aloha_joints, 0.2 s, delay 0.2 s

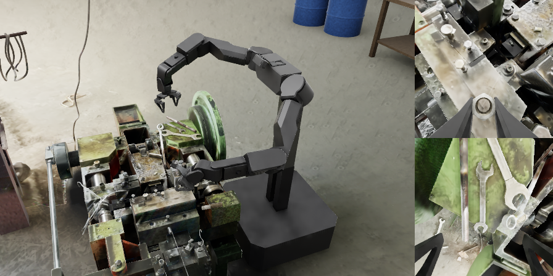R joints -98 38 115 -68 -1 74 -22, 504 -285 124, -8 15 -99, 86 52 0, 99. L joints 51 -37 -38 54 52 -35 -51, 611 319 67, 52 -39 -76, -59 -81 1, 26. Camera 871 1506 1155, -26 -78 -56, -95 32 0
[0.892, -0.641, -0.664, 0.942, 0.902, -0.612, -0.884, 0.26, -1.711, 0.667, 2.006, -1.180, -0.025, 1.287, -0.382, 0.99]

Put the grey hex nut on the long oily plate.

[0.913, -0.582, -0.658, 1.062, 0.917, -0.470, -0.985, 0.00, -1.711, 0.667, 2.006, -1.180, -0.025, 1.287, -0.382, 1.00]
